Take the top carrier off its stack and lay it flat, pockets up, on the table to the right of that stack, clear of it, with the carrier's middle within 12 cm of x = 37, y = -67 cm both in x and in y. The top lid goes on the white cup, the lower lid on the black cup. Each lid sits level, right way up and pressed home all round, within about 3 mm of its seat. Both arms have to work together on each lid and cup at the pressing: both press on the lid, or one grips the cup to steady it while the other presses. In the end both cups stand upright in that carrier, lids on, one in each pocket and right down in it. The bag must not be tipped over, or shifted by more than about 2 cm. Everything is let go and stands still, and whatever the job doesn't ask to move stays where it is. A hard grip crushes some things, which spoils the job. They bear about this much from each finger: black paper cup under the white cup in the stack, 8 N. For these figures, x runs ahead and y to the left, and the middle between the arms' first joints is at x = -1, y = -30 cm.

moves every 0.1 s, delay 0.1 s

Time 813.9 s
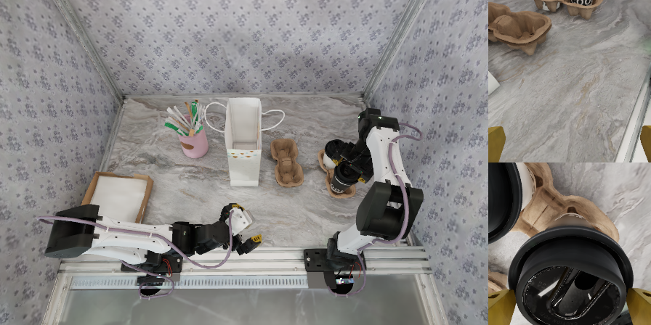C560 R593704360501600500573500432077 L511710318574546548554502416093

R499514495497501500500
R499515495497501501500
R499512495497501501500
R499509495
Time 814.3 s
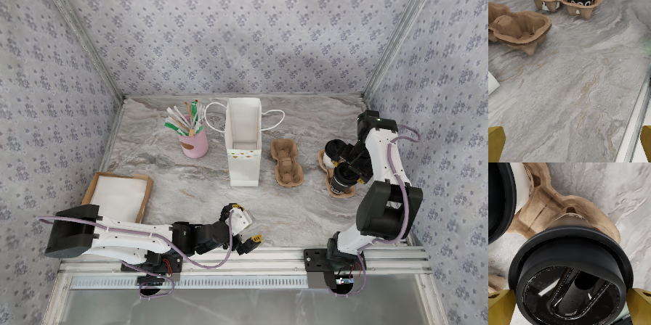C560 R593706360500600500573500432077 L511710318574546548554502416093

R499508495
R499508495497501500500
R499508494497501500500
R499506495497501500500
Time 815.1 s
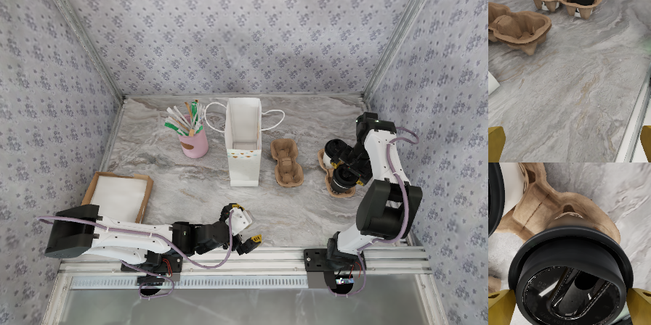C560 R593708359500600498573499432077 L511710318574546548554502416093

R499501498
hold
hold
hold
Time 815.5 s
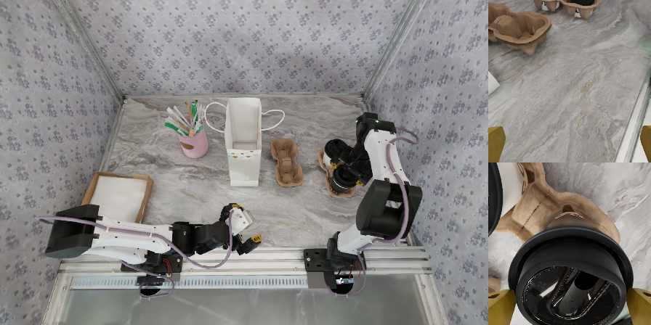C560 R593708359500600498573499431077 L511710318574546548554502416093

R501499499499500500516
R501498499499500500516
R500498499500500500510
R500497499
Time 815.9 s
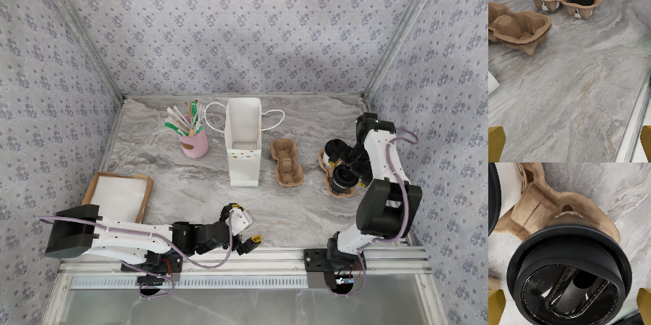C560 R593708359500600497573498431092 L511710318574546548554502416093

R500488499
R500478499
R501470496
R502465493
R507471478
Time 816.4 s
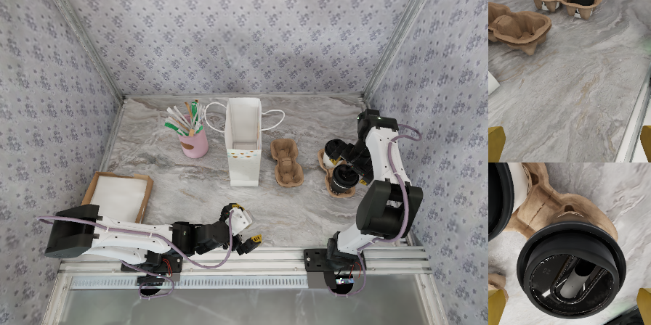C560 R593703360500600499573499431092 L511710318574546548554502416093

R512475465
R511480468
R509482467500497500500
R506488469499495500500
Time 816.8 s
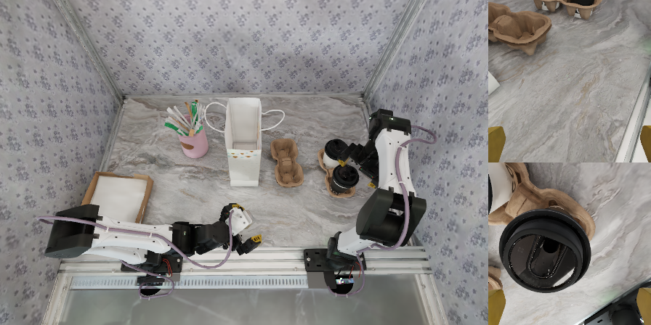C560 R597698352500600499570499429092 L511710318574546548554502416093

R507491469498495501500
R506491472499495500500
R503491479500495500500
R502492482500496500500
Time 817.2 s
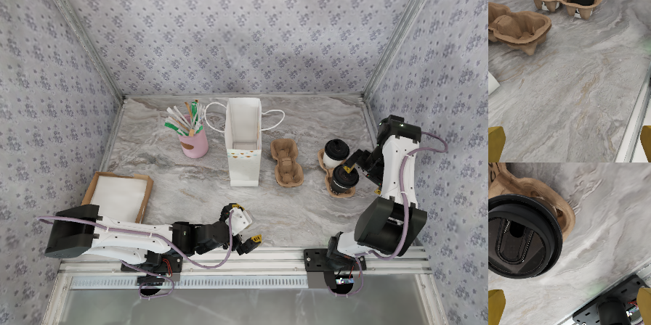C560 R600697346500600497571498429092 L511710318574546548554502416093

R502492483500496500500
R502493483500497500500
R502493483501496500500
R501493483501496500500
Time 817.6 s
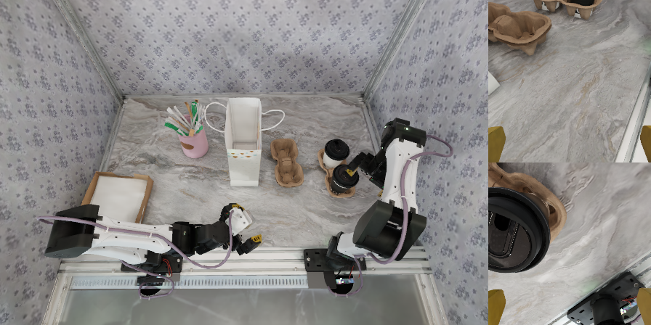C560 R601696344500600497571498429092 L511710318574546548554502416093

R501492483501496500500
R500493485500496500500
R499494488500497500500
R498495491500497500500
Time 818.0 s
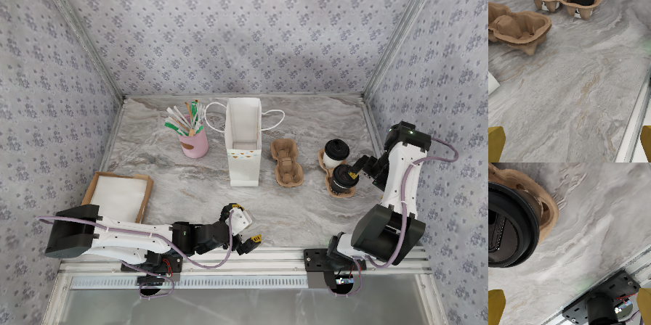C560 R602696341500600497571498430092 L511710318574546548554502416093

R498495492501497500500
R498494492
R498494492
R498495494
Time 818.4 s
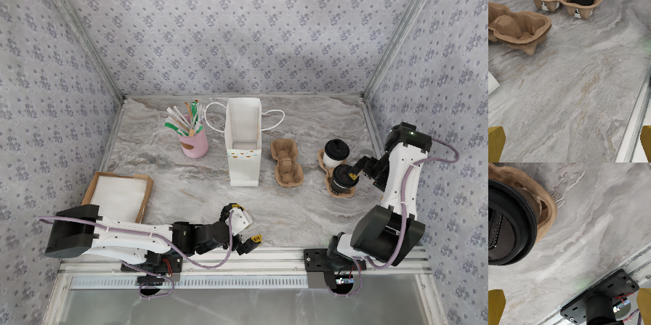C560 R602695340500600498572499430092 L511710318574546548554502416093

R498497496
hold
hold
hold
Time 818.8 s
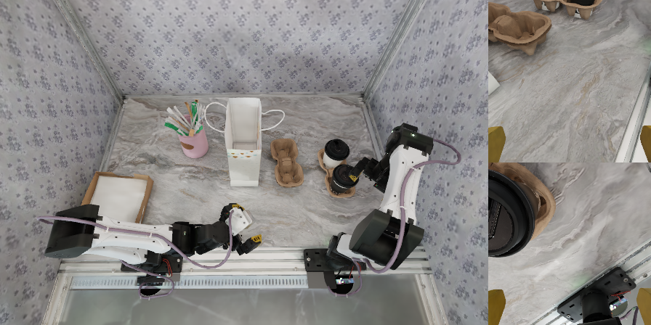C560 R602694339500600498573499432092 L511710318574546548554502416093

hold
hold
hold
hold
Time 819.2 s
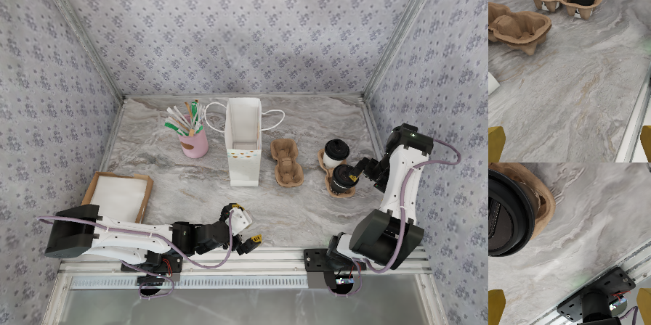C560 R602694339500600498573499432092 L511710318574546548554502416093

hold
hold
hold
hold
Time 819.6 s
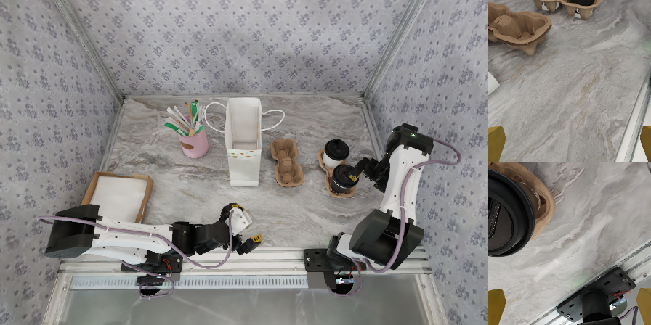C560 R602694339500600498573499432092 L511710318574546548554502416093

hold
hold
hold
hold
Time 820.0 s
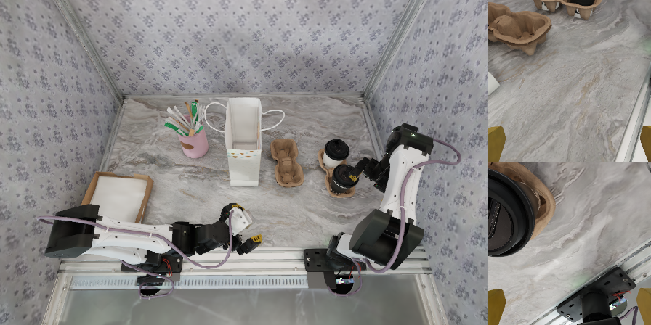C560 R602694339500600498573499432092 L511710318574546548554502416093

done
